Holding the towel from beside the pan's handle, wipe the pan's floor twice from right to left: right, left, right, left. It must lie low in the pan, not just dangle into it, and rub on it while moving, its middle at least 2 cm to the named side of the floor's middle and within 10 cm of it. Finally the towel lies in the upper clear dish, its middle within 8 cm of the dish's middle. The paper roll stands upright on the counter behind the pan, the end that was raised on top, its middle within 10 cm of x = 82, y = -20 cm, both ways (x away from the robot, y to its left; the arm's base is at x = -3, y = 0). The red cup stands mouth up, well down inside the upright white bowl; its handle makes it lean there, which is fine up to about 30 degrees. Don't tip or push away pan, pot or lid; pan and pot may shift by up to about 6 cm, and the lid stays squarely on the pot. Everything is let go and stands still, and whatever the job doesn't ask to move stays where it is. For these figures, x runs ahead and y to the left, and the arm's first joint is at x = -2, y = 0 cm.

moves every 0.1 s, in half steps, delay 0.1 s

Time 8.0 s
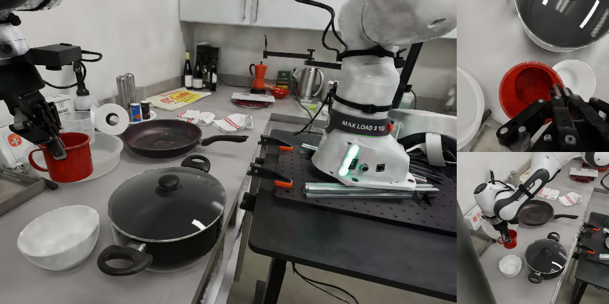C527 R420559348525597507530499405005e507438370

R477514507505490497495
R483512507505492497495
R485512506505492497495
R487512506505492497495
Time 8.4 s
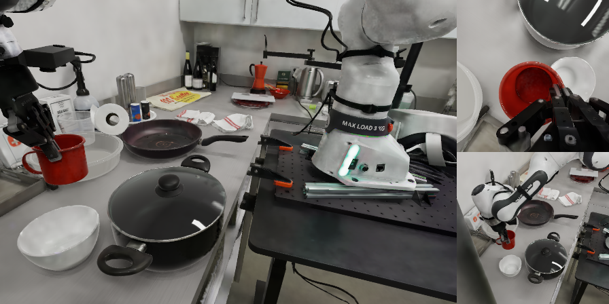C527 R419559348525597507532499405005e506440369

R485512504504494499495
R488508500
R490504499
R494498499
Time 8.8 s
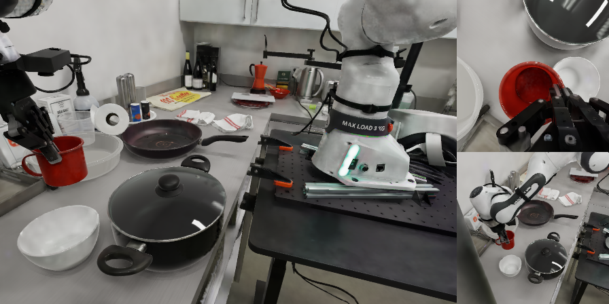C527 R418561349526596510534500406005e505442369

R498496500
R502496502
R504496503
R504498503
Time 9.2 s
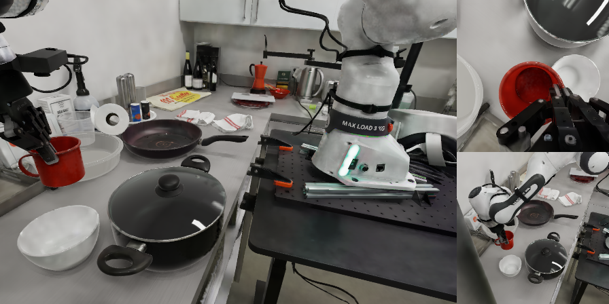C527 R417561349526596510535500406005e504443369

R504498503
R504498503
R504498503
R504498501
R504498501
R504498501
R504498501
R504498501
R504498501
R504498501
R504498501
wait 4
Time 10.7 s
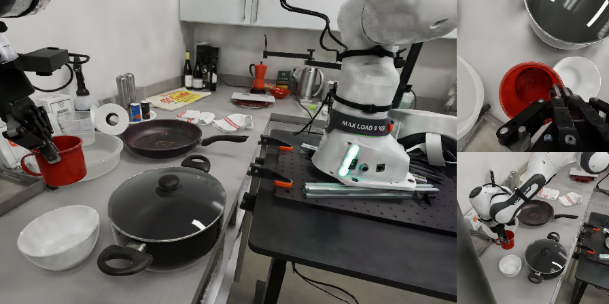C527 R418561349526596510535501406005e504443369

hold
hold
R505506481497500506495
R514508464494500511495
R533516430490500523495
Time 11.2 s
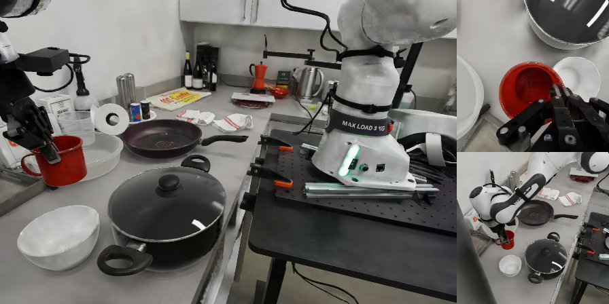C527 R418561348525596510535501406005e505442368

R553518401487502532495
R570528385484502538495
R580534383482504542495
R570556413487504530495
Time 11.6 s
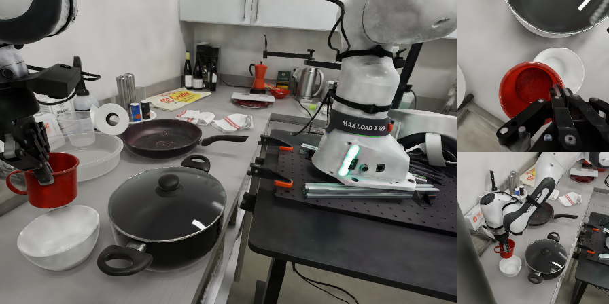C527 R422566335509600504536501407005e509436366

R553576445493504517495
R528586478497504508495
R503592494499504506495
R488582500
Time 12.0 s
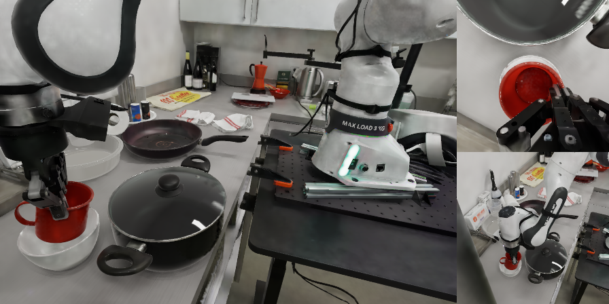C527 R432576326500600500536500407005e512434363

R484574498
R483562491
R481552489
R482538487
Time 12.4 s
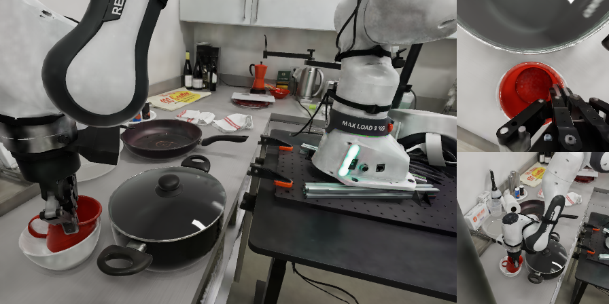C527 R433585327499600500536500407005e509438362

R481530489
R481522489500502502514
R481518491500502502513
R483516491500502502512
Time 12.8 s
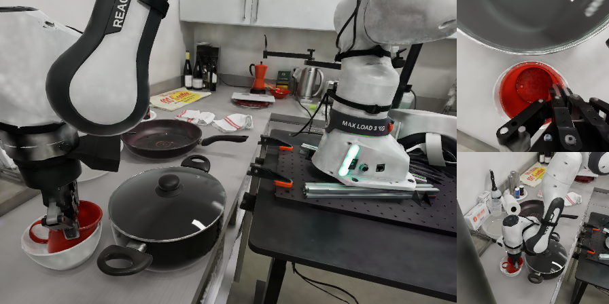C527 R433587327499600500536500407014e507440362

R483516491
R485516492
R487514492
R493510493
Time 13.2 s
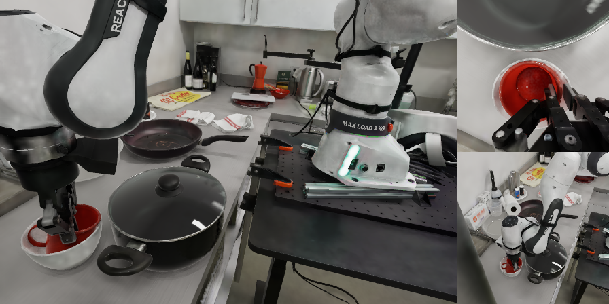C527 R431588326498600500535500406018e507441361

R497504495
hold
R502496498
R502496498
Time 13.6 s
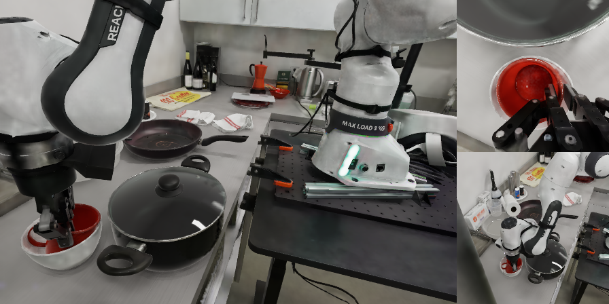C527 R430589325498600499535500406018e506443361

R504496499
R504496499
R504496499
R504496499
R504496499
R504496501
R504496501
R504496503
R504496503
R504496503
R504496503
R503498505
R503498505
R503498505
R501500504
hold
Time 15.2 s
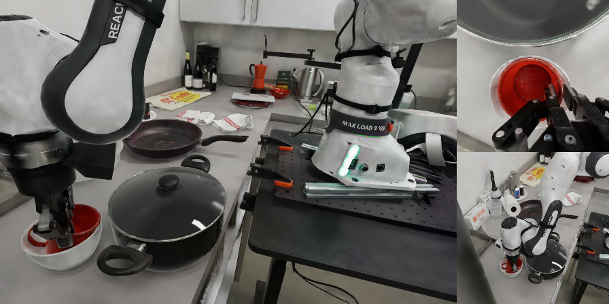C527 R430589325498600499535500406018e506442361

hold
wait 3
R500482500
R500462500
R502430502
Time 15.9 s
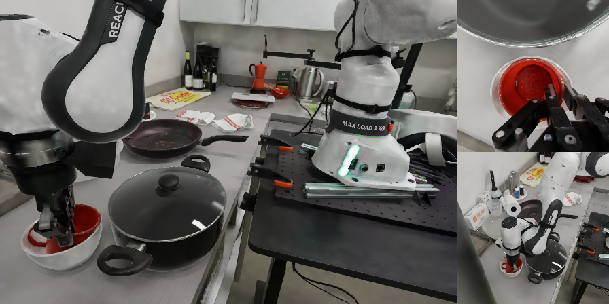C527 R430588326498600499535500406018e506441362

R505402505
R509380522509488493500
R511366536516476490500
R510356568526456486500
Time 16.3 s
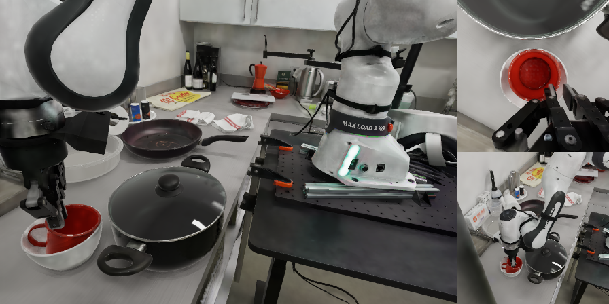C527 R429576326498600501537502407018e511435363

R506352594535442483500
R502374632539432482540
R495398655541428480540
R490434674541428480540
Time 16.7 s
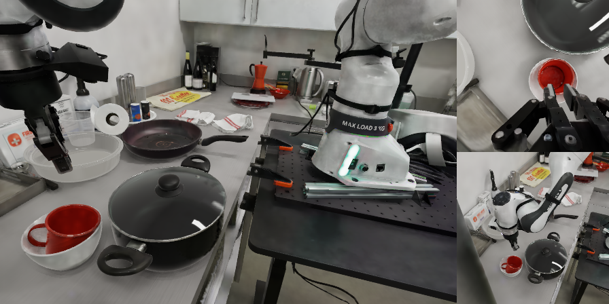C527 R430555340502598518561513422025e520425366

R488458684539430480537
R490472685540430478528
R494476685540430478519
R495474681540430478510
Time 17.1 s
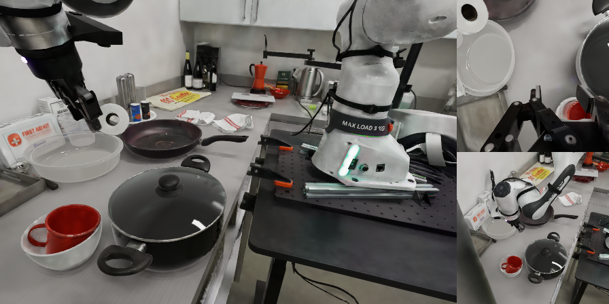C527 R427548369500592539585521451060e523422371

R493472679540430478500
R488488676539428480500
R480504673538424479500
R472538662538424479500
